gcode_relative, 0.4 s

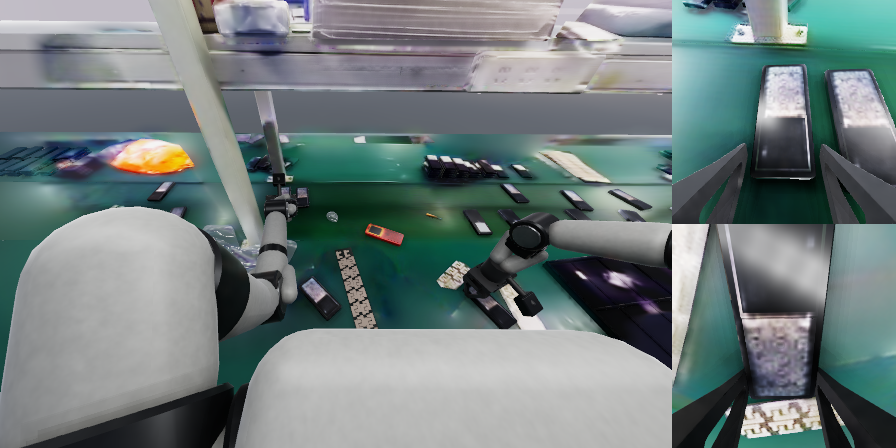R 343 -334 13, -1 0 -100, -45 89 0, 52. L 705 263 19, 81 14 -57, 13 -99 -5, 62. Base. Camera 65 59 566, 69 0 -72, 0 -100 1

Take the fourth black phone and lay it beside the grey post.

T1 G91 G1 X5.5 Y8.9 Z31.5 A0.8 B-0.2 C-2.9 S33.6
T2 G91 G1 X-10.9 Y-14.1 Z35.1 A0.4 B-1.8 C-2.2 S65.0
